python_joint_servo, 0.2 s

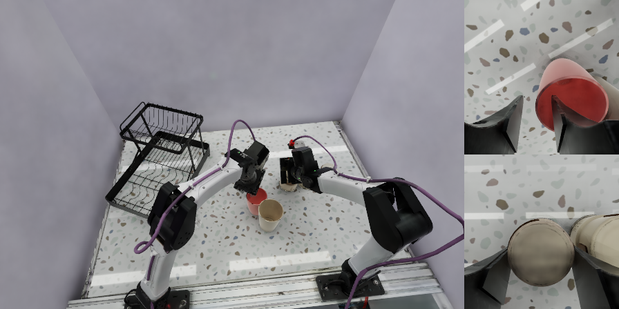R joints 17 95 52 -1 12 12, 400 -208 78, 72 1 -69, 1 -100 -1, 68. L joints -45 122 105 -52 -5 -15, 329 -21 104, 30 -19 -94, -50 -86 1, 34. Camera -108 56 873, 63 -3 -78, -9 -100 -3
right.servo_j([0.292, 1.664, 0.907, -0.025, 0.204, 0.208])
right.gripper.move(0.068)
left.servo_j([-0.791, 2.121, 1.824, -0.916, -0.088, -0.255])
left.gripper.move(0.034)

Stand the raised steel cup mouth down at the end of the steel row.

right.servo_j([0.289, 1.687, 0.908, -0.004, 0.196, 0.200])
right.gripper.move(0.065)
left.servo_j([-0.786, 2.132, 1.822, -0.908, -0.086, -0.248])
